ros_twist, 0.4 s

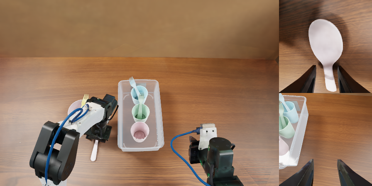R 253 -232 189, 76 5 -64, 7 -100 0, 38. L 301 156 17, -18 22 -96, -21 -96 -19, 33. Camera 37 -8 933, 48 -2 -88, -1 -100 2

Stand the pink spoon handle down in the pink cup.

right_twist: {linear: {x: 0.000, y: 0.000, z: 0.000}, angular: {x: 0.00, y: 0.00, z: 0.00}}
right_gripper: {position: 0.038}
left_twist: {linear: {x: 0.001, y: 0.001, z: -0.003}, angular: {x: 0.01, y: -0.01, z: 0.01}}
left_gripper: {position: 0.000}
